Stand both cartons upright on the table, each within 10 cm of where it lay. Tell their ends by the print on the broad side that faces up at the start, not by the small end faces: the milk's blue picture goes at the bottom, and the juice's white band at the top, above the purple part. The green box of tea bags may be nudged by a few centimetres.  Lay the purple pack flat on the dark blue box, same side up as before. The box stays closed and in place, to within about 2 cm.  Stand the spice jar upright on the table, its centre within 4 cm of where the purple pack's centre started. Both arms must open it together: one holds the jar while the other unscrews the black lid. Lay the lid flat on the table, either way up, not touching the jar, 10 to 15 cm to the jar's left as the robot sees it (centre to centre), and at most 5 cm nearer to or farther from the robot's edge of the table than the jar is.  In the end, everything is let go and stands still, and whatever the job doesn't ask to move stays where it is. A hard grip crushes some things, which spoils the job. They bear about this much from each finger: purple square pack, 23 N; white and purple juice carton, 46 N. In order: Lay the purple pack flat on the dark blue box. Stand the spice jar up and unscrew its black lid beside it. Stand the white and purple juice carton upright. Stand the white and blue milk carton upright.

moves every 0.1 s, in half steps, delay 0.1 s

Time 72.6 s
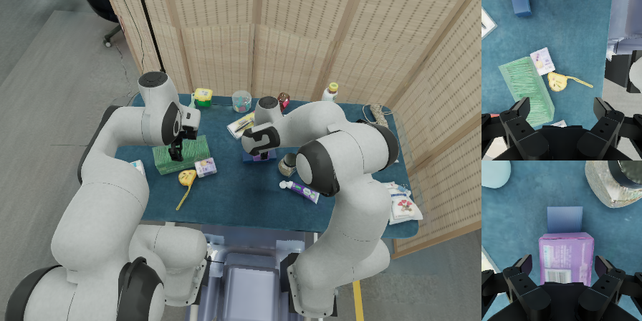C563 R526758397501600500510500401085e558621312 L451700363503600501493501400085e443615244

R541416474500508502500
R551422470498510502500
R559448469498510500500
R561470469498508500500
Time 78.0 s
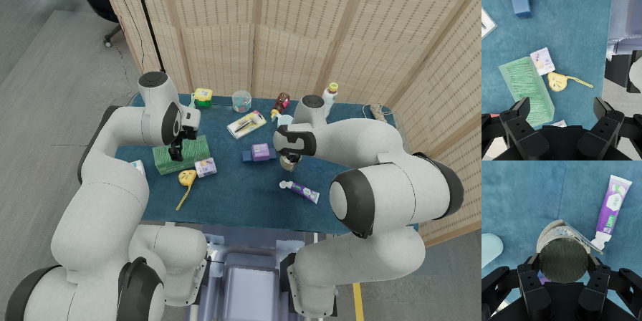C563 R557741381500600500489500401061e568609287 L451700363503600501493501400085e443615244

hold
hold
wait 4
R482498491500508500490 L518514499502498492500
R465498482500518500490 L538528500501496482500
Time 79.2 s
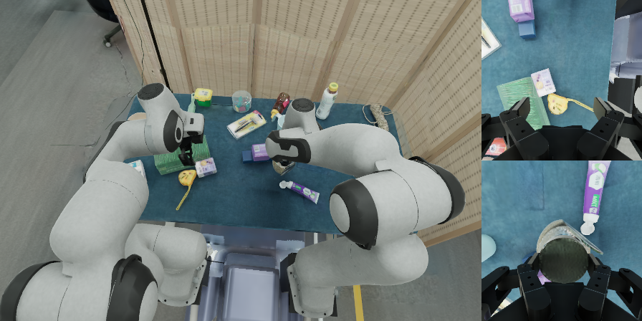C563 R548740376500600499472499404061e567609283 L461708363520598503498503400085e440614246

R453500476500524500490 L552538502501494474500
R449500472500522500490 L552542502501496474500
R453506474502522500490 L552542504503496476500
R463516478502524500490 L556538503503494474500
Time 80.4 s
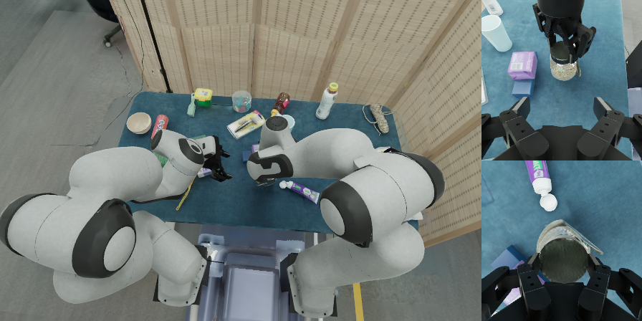C563 R529751366500600499440499420061e562610287 L494733362566574511512504401085e432609272

R500524502 L546546508503494474500
R500518502 L540550504503494476500
R500512502 L534546506503494478500
R500504502 L530538507503494480500
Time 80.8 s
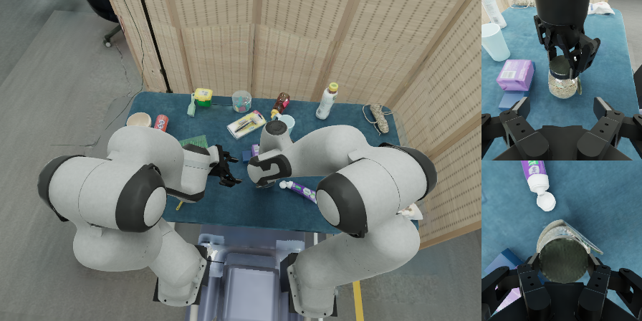C563 R529755366500600500440500420061e561611291 L503743362577561515517502402085e443608288

L524536503503496484500
L520530503503498488500
L512516503502498492500
L508514506500498494500
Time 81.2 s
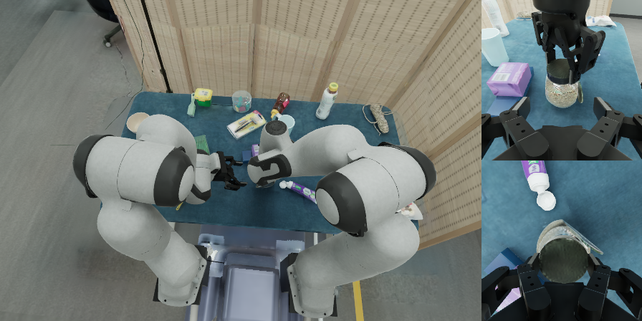C563 R529756367500600500440500420061e561611292 L507749362583552517520501402085e452610299

L508514504502498494500
L510516504502498494500
L508516502502498494500
L508512504502498494500
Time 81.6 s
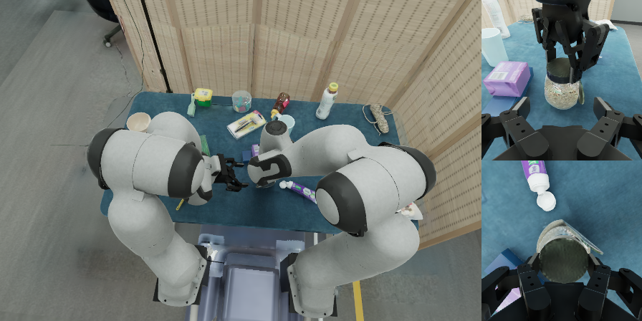C563 R529756366500600500440500420061e561611292 L509752362585549519521501402085e457612304

L506514504500498494500
L506514502500498494500
L506508504
L502504502
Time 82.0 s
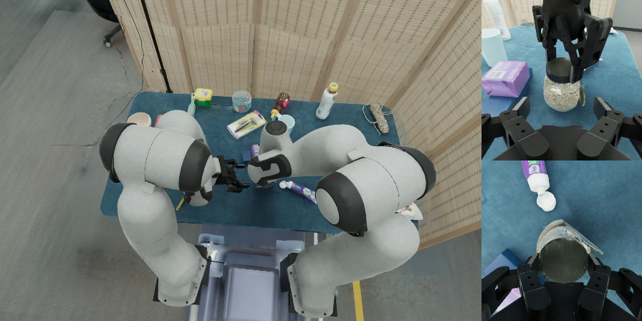C563 R529756366500600500440500420061e561611292 L510754362587545520522500403085e460614308

hold
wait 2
L516518503
L532536504
L550550506
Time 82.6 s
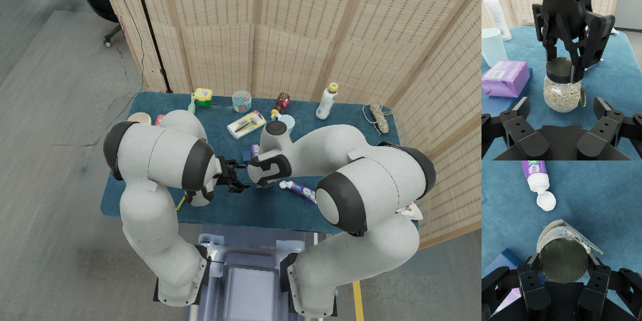C563 R529756366500600500440500420061e561611292 L512756362587545520523500403085e463616310

L548546508
L535528510
L526520509
L526516509
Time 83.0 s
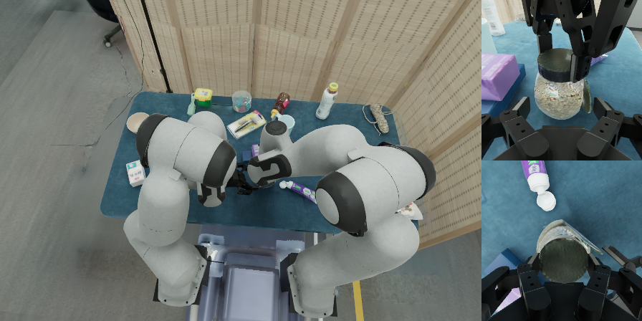C563 R529756366500600500440500420061e561611292 L521764364587545520522500403085e473622316

L528518507
L522516505
L512510503
L510506504
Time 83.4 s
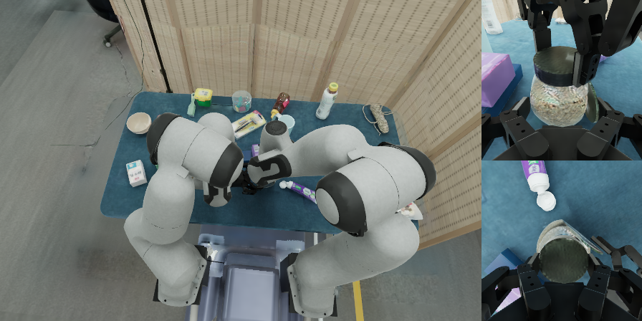C563 R529756366500600500440500420061e561611292 L525767365587545520522500403085e477625318

L512508503
L514510503
L514510505
L514508505
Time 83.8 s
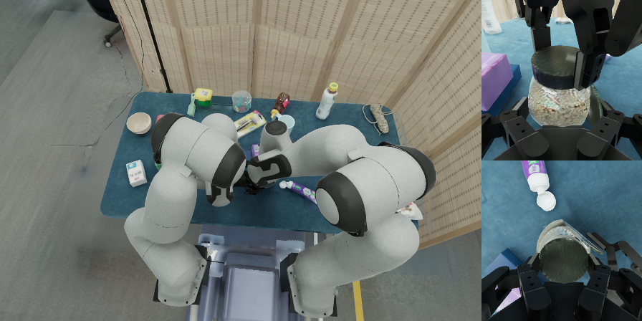C563 R529756366500600500440500420061e561611292 L528768365587545520522500403085e478626319

L510506504
L504504500500500502460
L500502500500500502460
L500500500500500500460
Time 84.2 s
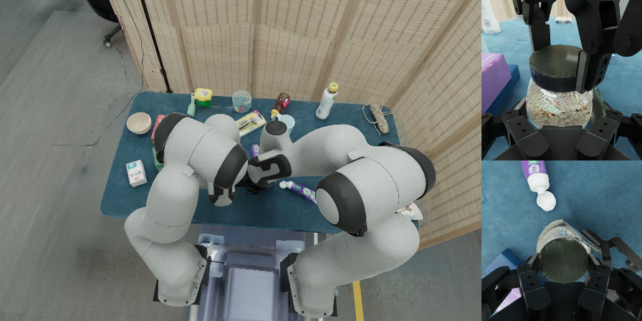C563 R529756366500600500440500420061e561611292 L529769366587545520522500403077e479627319

L502500500500500500460
L502500500500500500460
L502500500500500500460
L502500500500500500460
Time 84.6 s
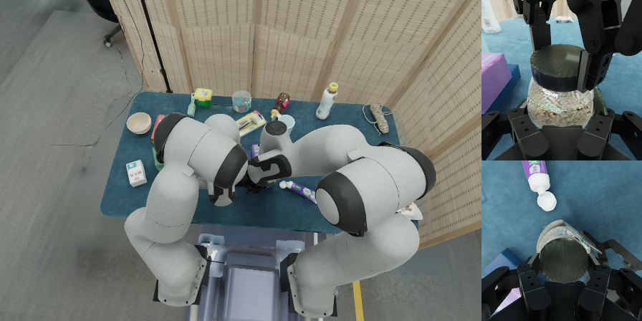C563 R529756366500600500440500420061e561611292 L529769366587545520522500403070e479626319

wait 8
R500498500500488500490
R500494500500476500490
R500494500500462500490
R500496498500458500490
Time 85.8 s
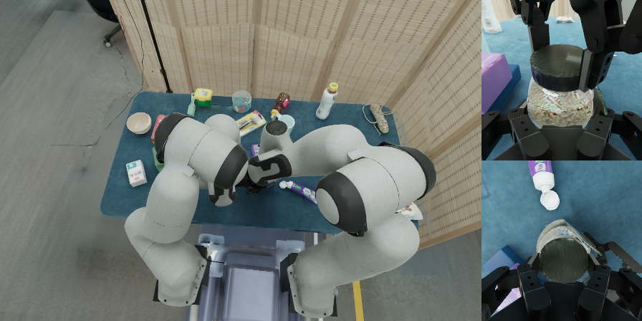C563 R530756367500600500448500415061e561611292 L529769366587545521523500403069e479626319

R500496498500458500490
R500494498500458500490
R500494500500458500490
R498494500500456500490
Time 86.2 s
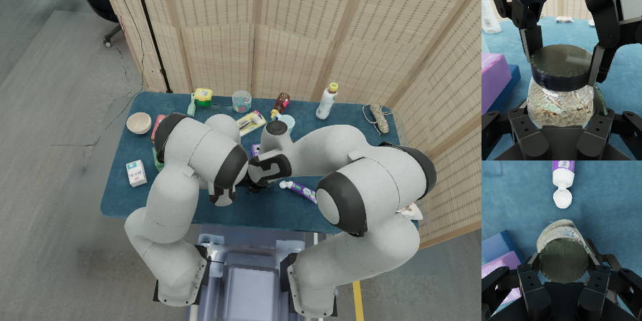C563 R530756366500600500473500404061e562611292 L529769366587545520523500403069e479626319

R498494500500456500490
R498494500500458500490
R500494500500458500490
R500494502500458500490
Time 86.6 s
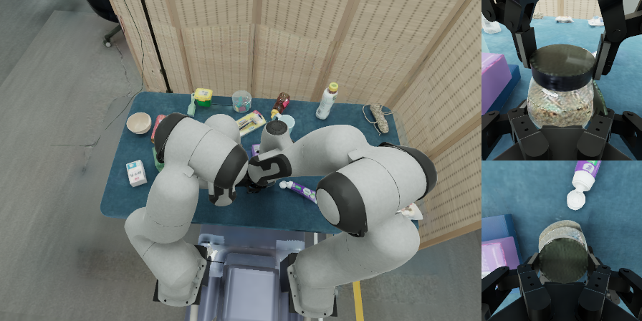C563 R530755366500600499501499400061e562611292 L529769366587545520522500403069e479626319

R500494502500458500490
R500494502500458500490
R500494502500456500490
R500494502502456500490
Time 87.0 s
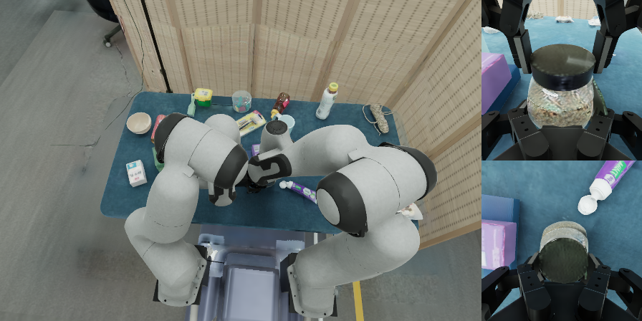C563 R530755366500600499529499404061e562611291 L529769366587545520522500403069e479626319

R500494502502458500490
R500494502502458500490
R500494504502458500490
R500494504500458500490
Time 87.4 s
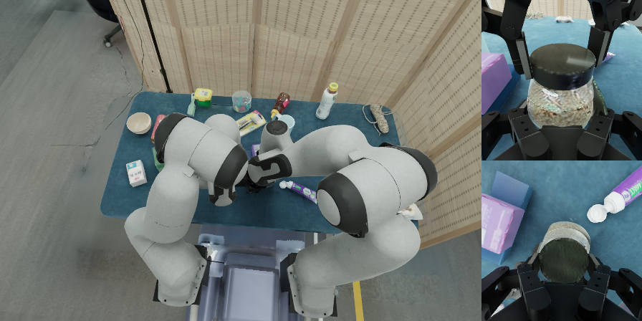C563 R530755366500600499554500416061e562611291 L529769366587545520522500403069e479627319

R500498504500456500490
R498498504500458500490
R498484504502462500490
R498468504502466500490
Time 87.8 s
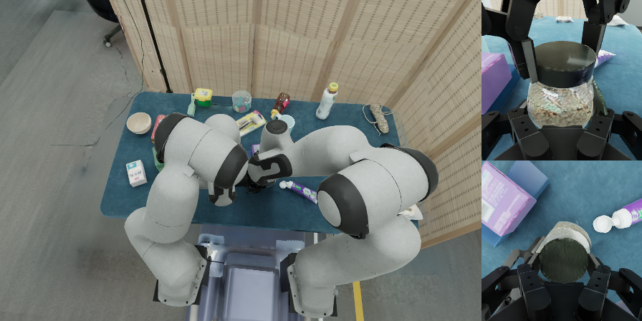C563 R530754366500600499575499434061e562610290 L529769366587545520522500403069e479627319

R498452504502472500490
R500450502500476500490
R508478490496486498490 L496500504
R506498492498492498490 L494500506
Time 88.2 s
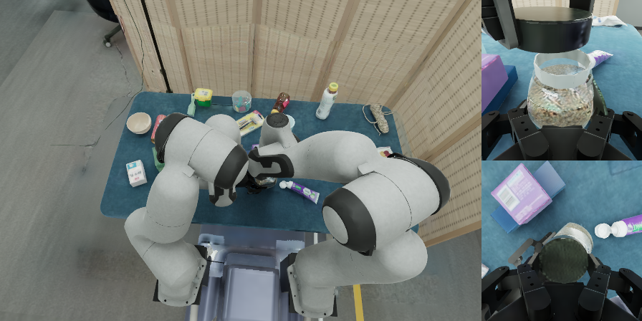C563 R529745367500600500584501446061e563609283 L530769365587545519521500402069e480627319

R506510496498494498490 L494500506
R506508496500494498490 L496500506
R506504498500494498490 L498500504
R506504496500494498490
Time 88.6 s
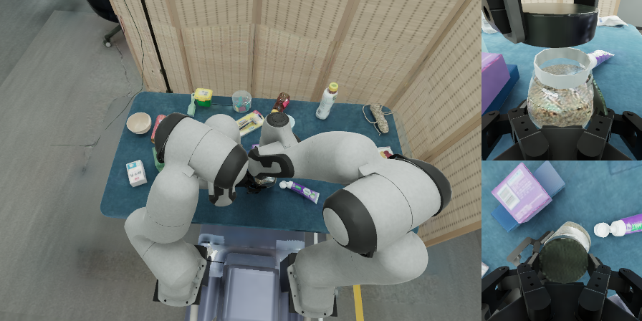C563 R529745367500600500585500447061e563609283 L529769365587545520522500402069e479627319

R504502496
R504502498
hold
hold
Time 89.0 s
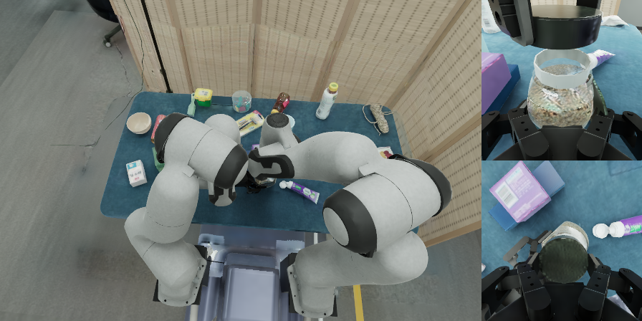C563 R529746367500600500586500448061e563609283 L529769366587545520522500403069e479627319

hold
hold
L500500500500500500516
L500500500500500500516
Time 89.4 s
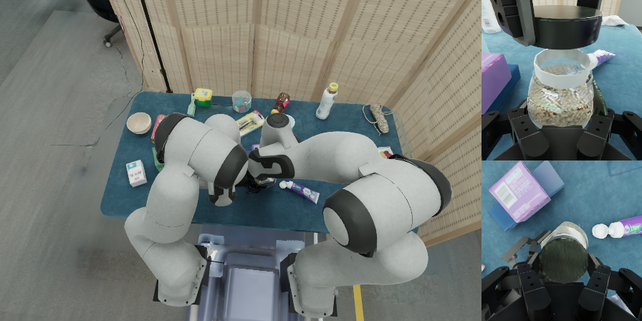C563 R530746367500600500586500448061e563609283 L529769366587545520522500403069e479627319

L500500500500500500516
L502498498500502498510
L502500496
hold
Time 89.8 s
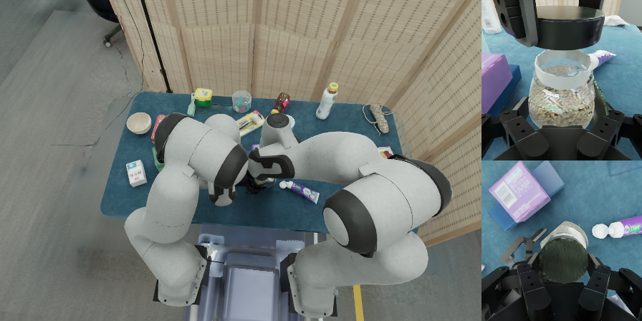C563 R530746366500600500586500448061e563609283 L529769366587545520522500403085e479627319

hold
hold
hold
hold
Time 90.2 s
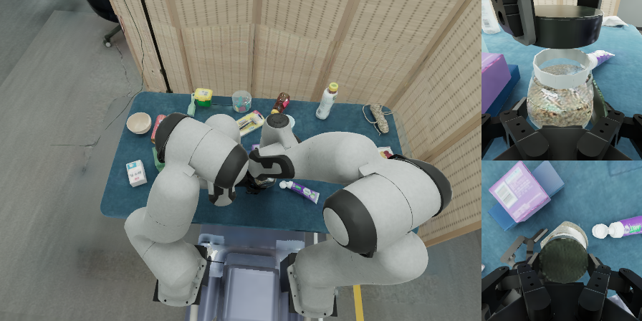C563 R530746366500600500586500448061e563609283 L529769366587545520522500402085e479626319

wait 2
L480480495
L461460490
L447442488500498502500
L449442490
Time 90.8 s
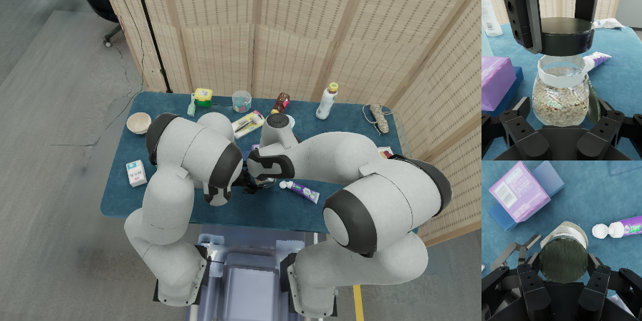C563 R530746366500600500586500448061e563609283 L524764365587545520522501402085e474623316

L455448490
L456448494498498504500
L452444496496498506500
L456440498496498506500
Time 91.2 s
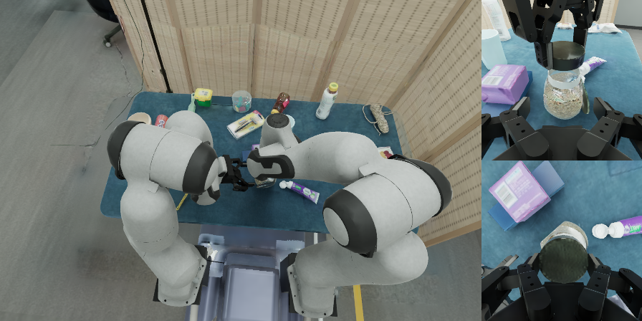C563 R530746366500600500586500448061e563609283 L514753364586547521523501403085e461614307

L472464499
R482500501 L464478500498498504500
R464500504 L452480500496498508500
R456500504 L436466507498498508500
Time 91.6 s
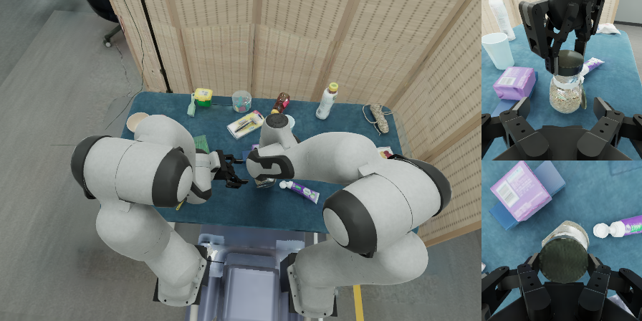C563 R528745366500600500586500449061e563609283 L506746364584551521524500403085e450610297

R454504506 L434472503498498506500
R450504508 L434496501496498506500
R440504507 L430502505496498508500
R462504504 L456496504
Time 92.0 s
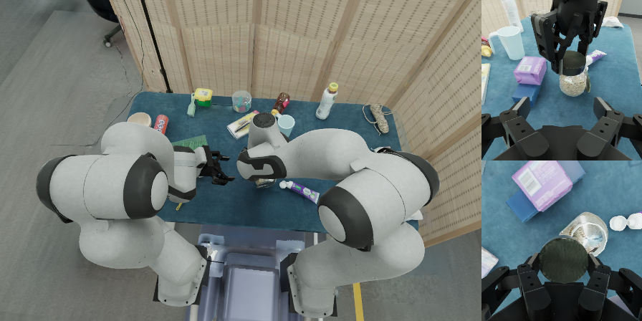C563 R517746367500600501586500449061e560610287 L492742365580555522526500403085e440608289

R468512506 L456494504498498504500
R462522508 L446500503496498506500
R444528509 L424500508498496508500
R462520506 L448494504
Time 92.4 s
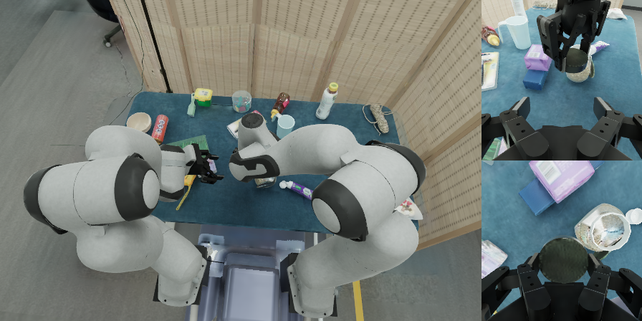C563 R508749368500600500586500449061e558612292 L480742367578559522527500404085e437608287

R476524505 L454500502498498504500
R478536505 L444504505496498506500
R466552506 L424502510496498508500
R478536507 L452500504
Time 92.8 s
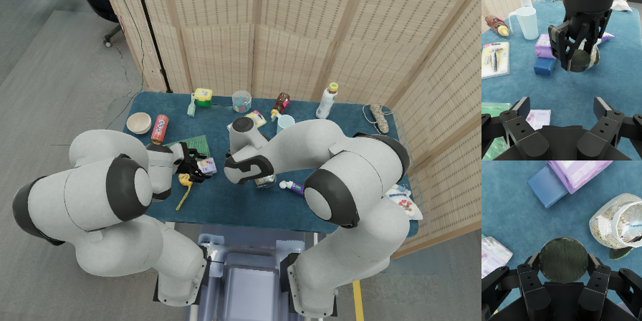C563 R502755368500600500586500449061e555614299 L468742368574563523529501404085e434608285

R488534507 L460512504496500504500
R492540504 L454524506496498506500
R486554503 L442524507498498508500
R490534506 L470510503
